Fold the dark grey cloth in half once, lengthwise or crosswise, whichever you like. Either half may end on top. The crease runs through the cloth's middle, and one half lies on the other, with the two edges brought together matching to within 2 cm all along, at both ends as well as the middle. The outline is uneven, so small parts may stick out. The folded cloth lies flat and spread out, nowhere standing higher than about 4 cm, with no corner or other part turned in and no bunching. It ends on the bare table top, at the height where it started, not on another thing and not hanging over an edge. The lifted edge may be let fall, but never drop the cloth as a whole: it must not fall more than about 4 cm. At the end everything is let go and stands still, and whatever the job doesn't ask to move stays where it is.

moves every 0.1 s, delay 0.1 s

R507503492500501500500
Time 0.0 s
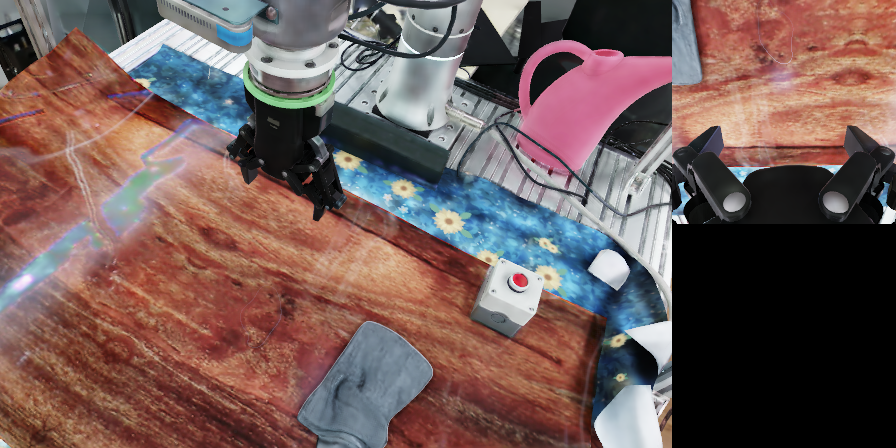C552 R500625350501600501587499450095e550474446

R515505484500502500500
R530511468500503500486
R540515457500503500486
R546520452500502500475
R545521452500503500489
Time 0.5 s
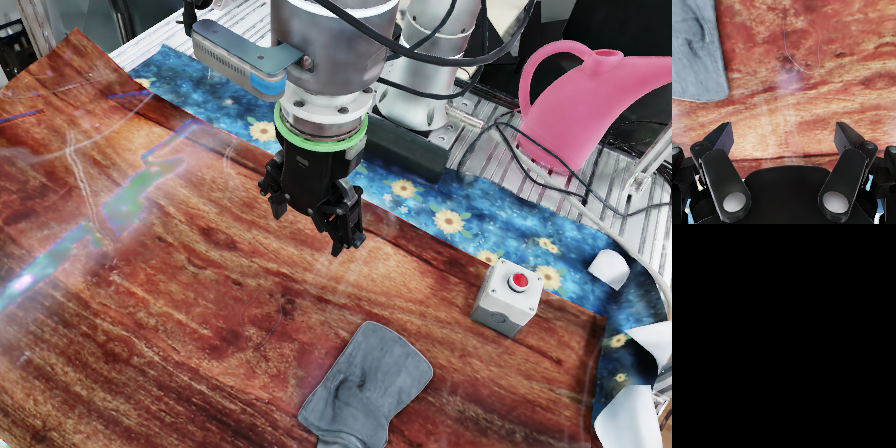C552 R511630338501600500582499442081e549476438

R545523454500503500479
R544525454500503501489
R544528455500503500483
R543531457500502500492
R540536459500503500493
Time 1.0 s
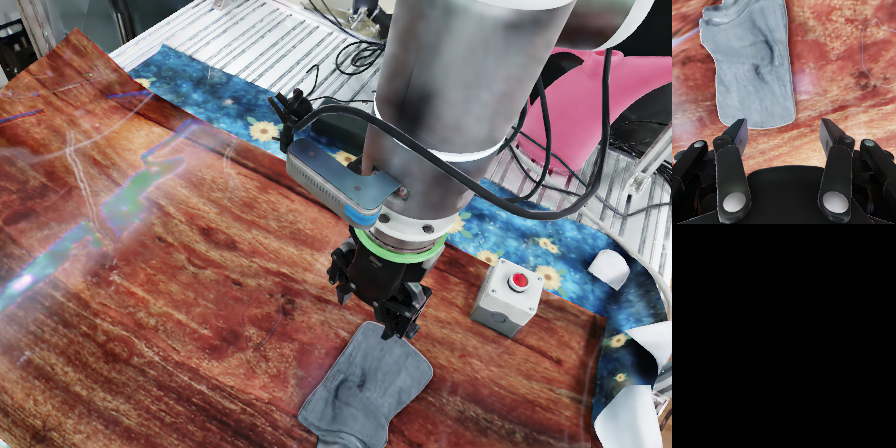C552 R530642317500600500576500435056e550482418

R538539461500504500500
R529538470501503500500
R520534477501502500500
R511525485
R506517491500501501500
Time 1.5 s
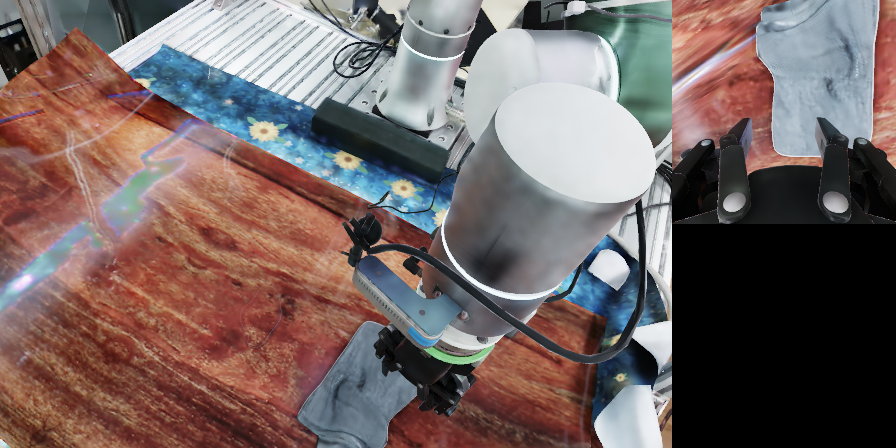C552 R545658302501600500572500430052e554491400

R502508495
R501503497
R499500498
R499499498
R500499498
R500499498
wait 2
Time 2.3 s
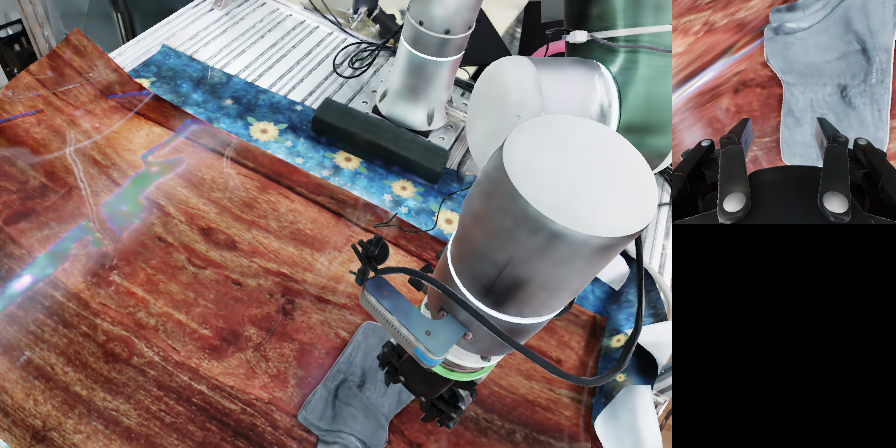C552 R546661301500600500571500430052e555494396

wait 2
R499504501
R499508501
R499514503
R499517504
R500515505
R500512504
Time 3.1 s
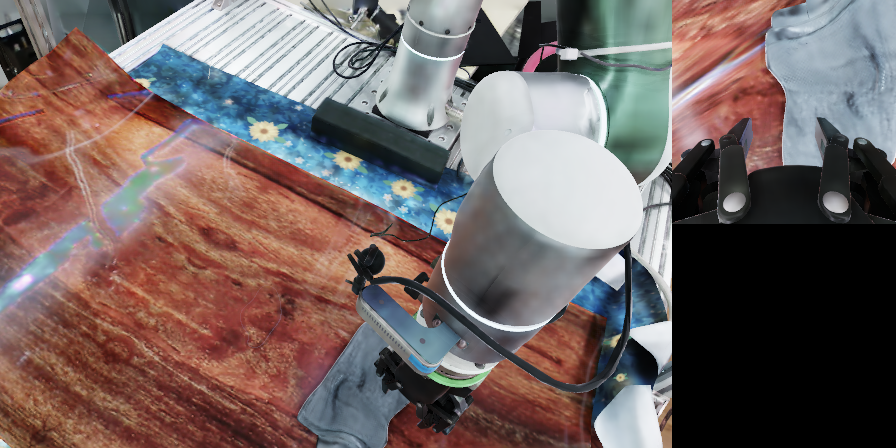C552 R546666300500600500571500430052e555495394

R500508503500500500460
R500506502500500500460
R500503503501500500460
R500502503501500500466
R500501501500500500483
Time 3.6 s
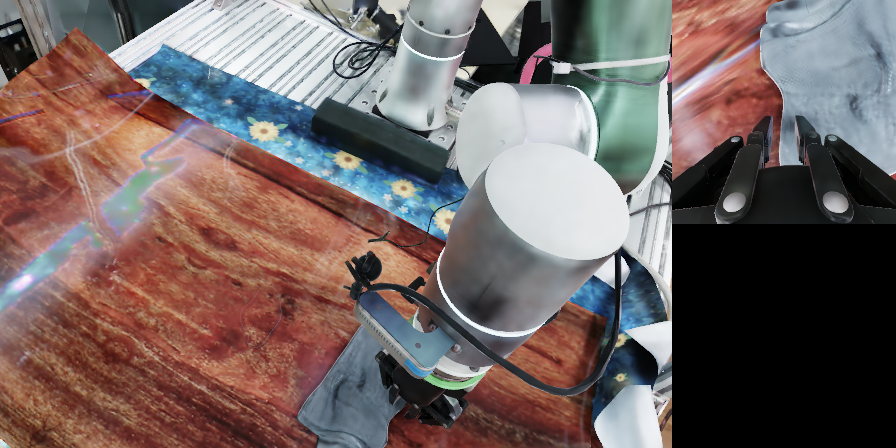C552 R546668301500600500571500430015e555497393

R500500500500500500489
R500500501500500500492
R500501502500500500492
R500500501500500500492
hold
hold
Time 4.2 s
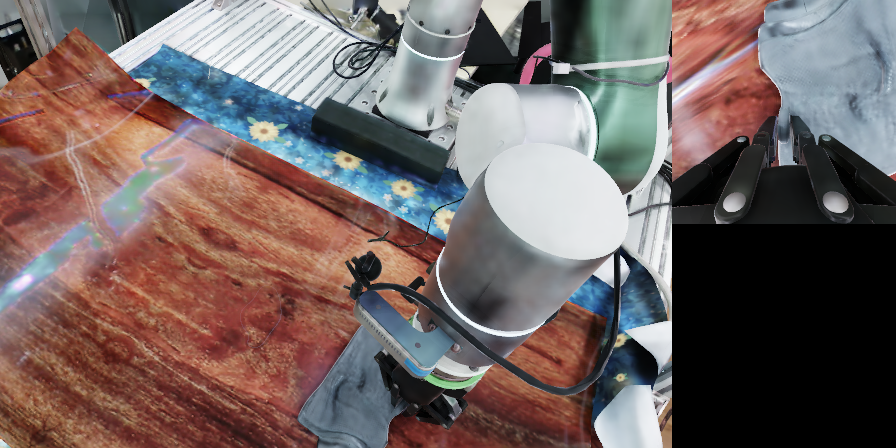C552 R546669301500600500571500430009e555496393

R499494501498500494492
R498489502497500489492
R491481503494501485492
R489475504491500483492
R485474507489500482492
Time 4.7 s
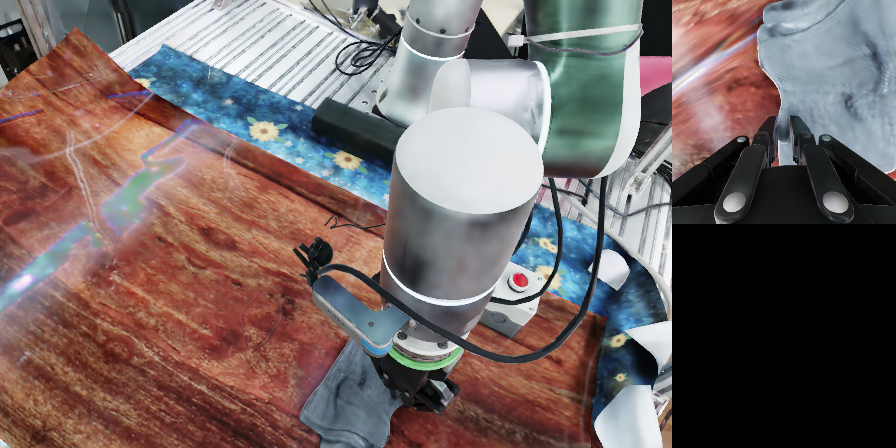C552 R545664302516599495572485432009e545494398

R483477512488500481492
R480484515488501481492
R478489516488502481492
R478495515488501481492
R476499514488501481492
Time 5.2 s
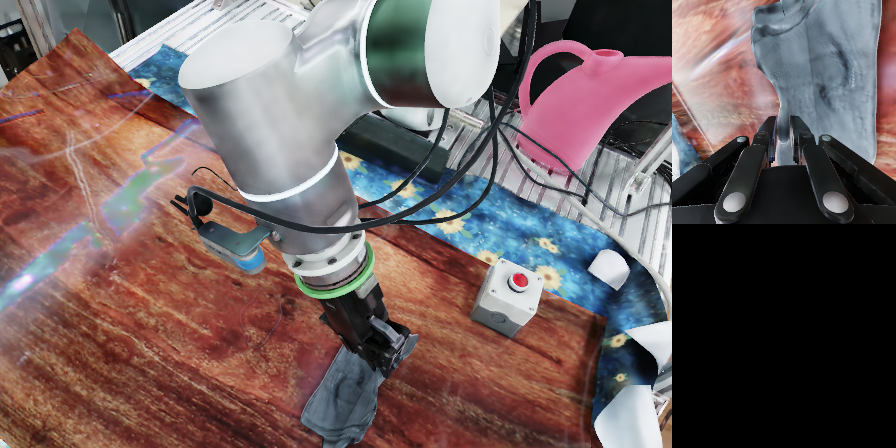C552 R537656309547585476564449443009e522493413

R475504513487502481492
R474507512487503481492
R476510511488503481492
R477511509488503482492
R480510506490503486492
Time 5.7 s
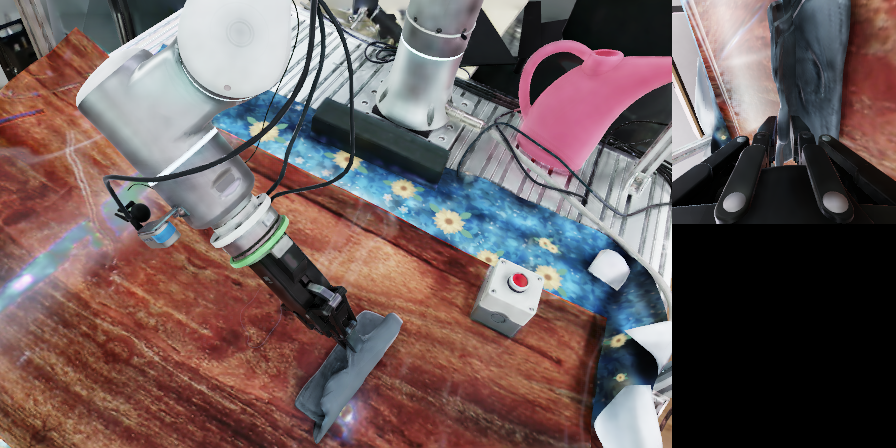C552 R528659317570560461545421459009e495507424

R483510504492502488492
R489506500494501492492
R491505498496501494492
R495501497497501497492
R497500497
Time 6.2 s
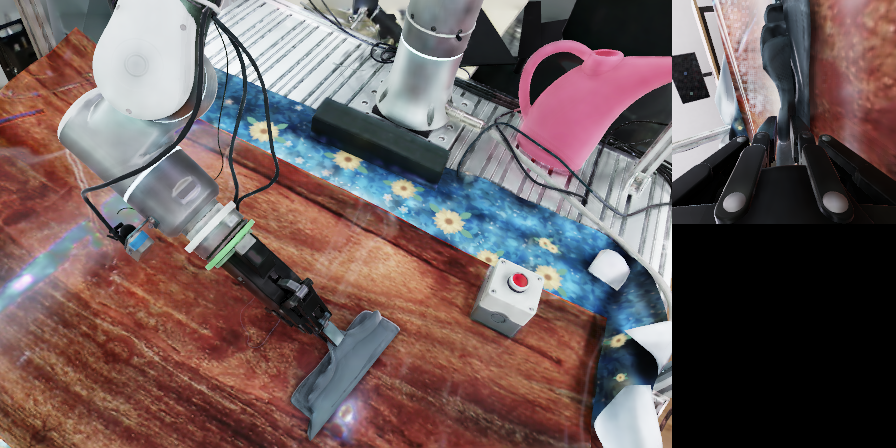C552 R523663320578544455531411467009e481522430

R499498497
R500497497
R499498498
R499498498
R499498498
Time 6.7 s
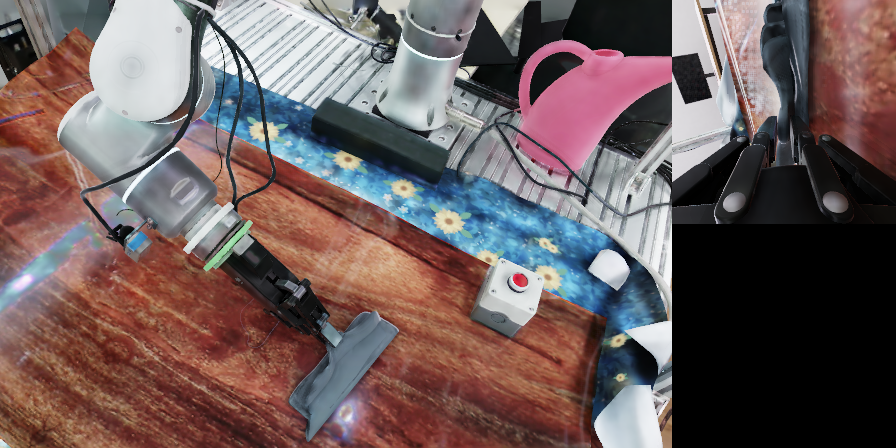C552 R522663320578543454531411467009e481523430

hold
hold
hold
hold
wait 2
R500500500500500500517
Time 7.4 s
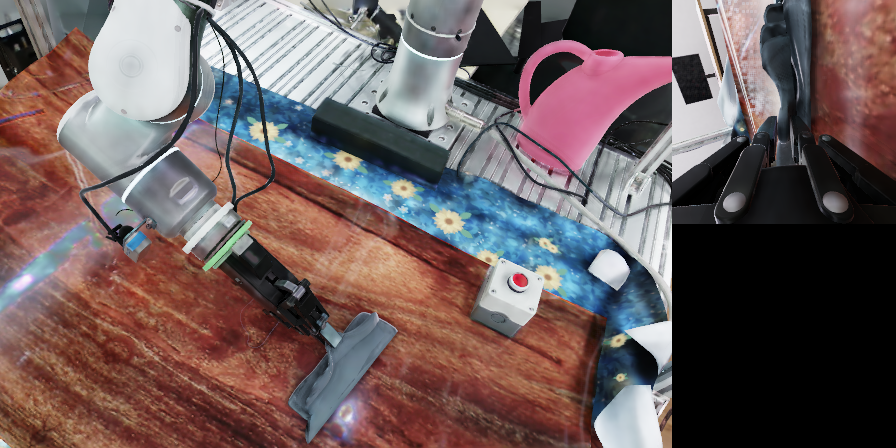C552 R522663320578543454530410468009e480523430

R500500500500500500517
R500500500500500500517
R500500500500500500507
hold
hold
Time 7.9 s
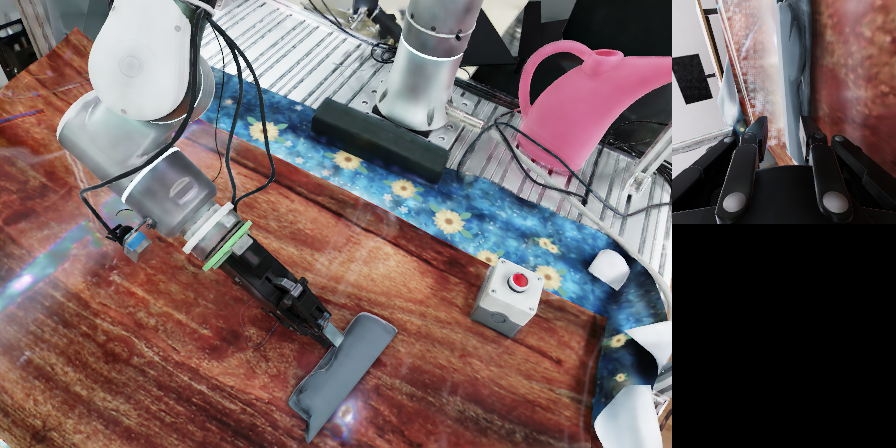C552 R522663319578543454530410468026e480523430

hold
hold
hold
hold
hold
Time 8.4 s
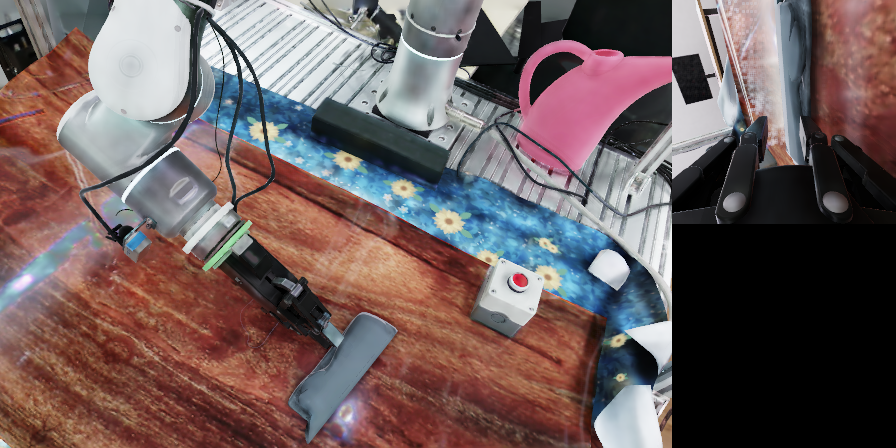C552 R522663319578543454530410468026e481521431

R495493504502500502505
R491485508504500505505
R482470514507499510521
R477460519509499513517
R477453519510498516535
R480453519510498516522
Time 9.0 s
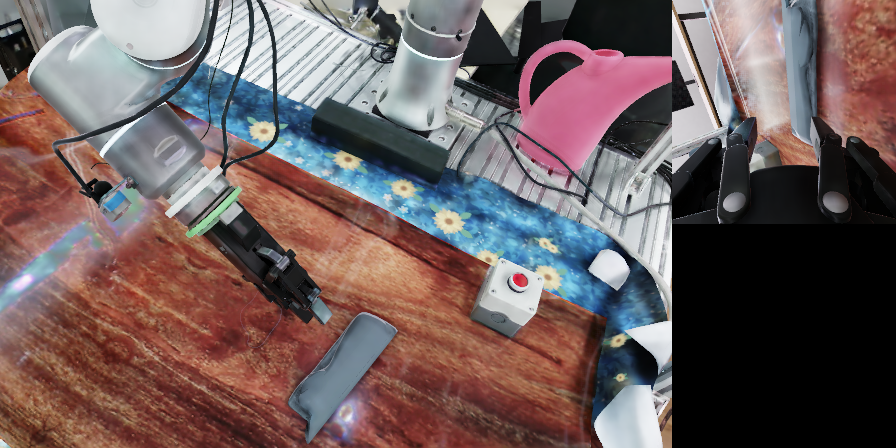C552 R514651324571557459540419457046e492507434

R487464514507498512533
R492476510505499509520
R496491508503500504515
R500498505
R501502504
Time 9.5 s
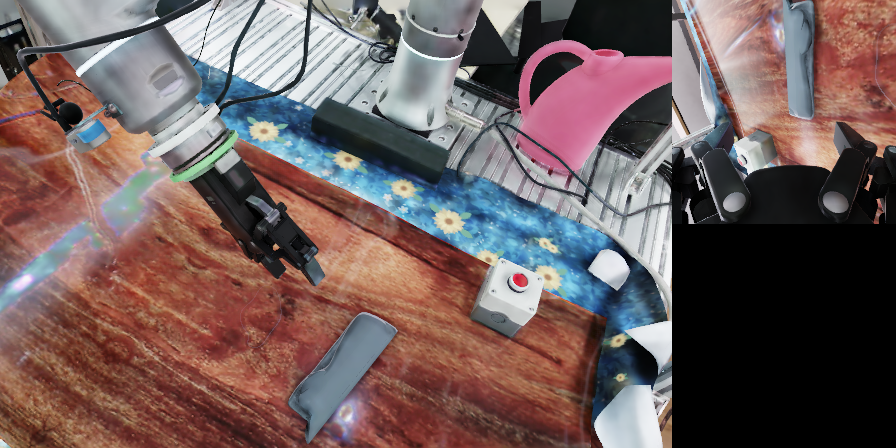C552 R509638328562571466552430451081e508491438

R501502503
R500502502
R500501502
hold
hold
hold
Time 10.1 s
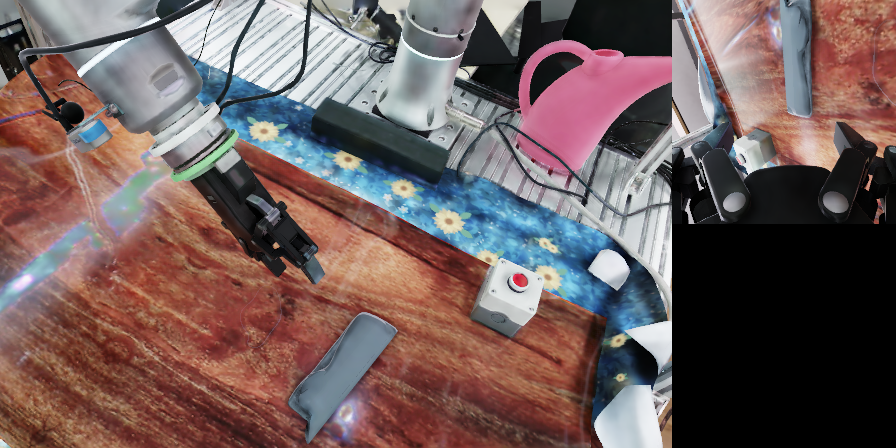C552 R509638329562571466552431450081e508491438

hold
hold
hold
hold
hold
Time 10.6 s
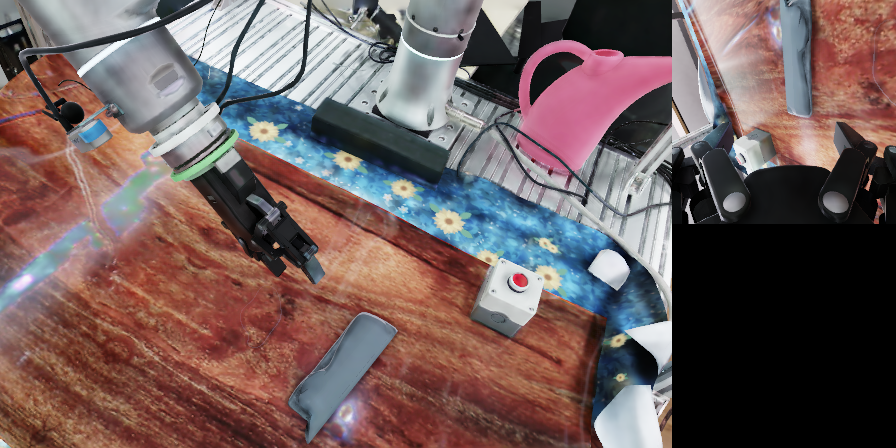C552 R509638329562571466552431450081e508491438

hold
hold
hold
hold
hold
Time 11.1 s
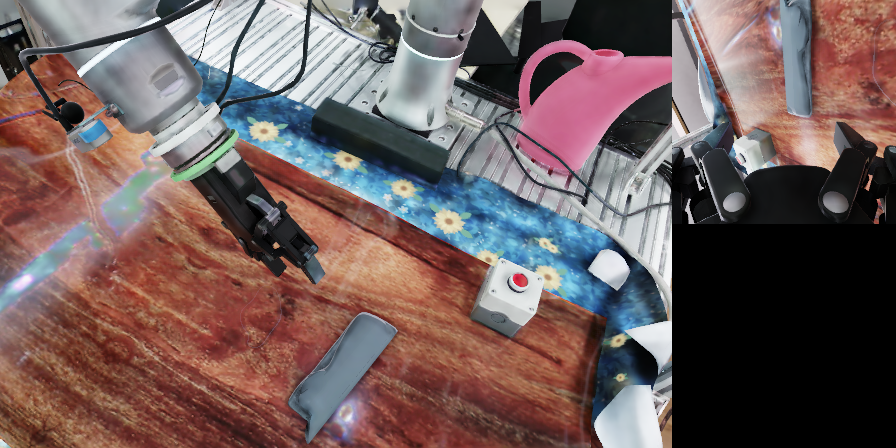C552 R509638329562571466552431450081e508491438

done
